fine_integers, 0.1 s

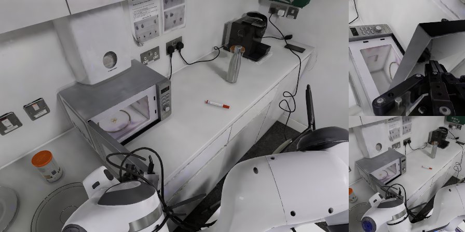R 350 229 228, 45 -62 -64, -37 52 -77, 1. Camera -2 398 856, 51 -50 -70, -70 -71 -1
34969,22920,22789,-7999,25003,-11655,123

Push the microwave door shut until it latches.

35742,14337,22600,-4888,26254,-11363,151
